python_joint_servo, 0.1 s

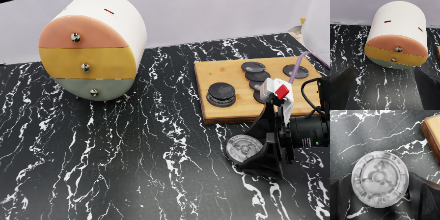R joints -1 88 15 28 -60 -40, 246 -173 24, 35 86 -37, 92 -39 -2, 77. L joints -19 57 63 -17 -15 -11, 331 230 343, 98 -6 -18, -3 -99 13, 89. Camera -49 4 433, 73 -3 -68, -10 -99 -6
right.servo_j([-0.017, 1.540, 0.255, 0.482, -1.048, -0.691])
right.gripper.move(0.077)
left.servo_j([-0.328, 1.003, 1.093, -0.291, -0.261, -0.183])
left.gripper.move(0.089)

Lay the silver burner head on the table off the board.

right.servo_j([-0.017, 1.540, 0.255, 0.484, -1.048, -0.691])
right.gripper.move(0.063)
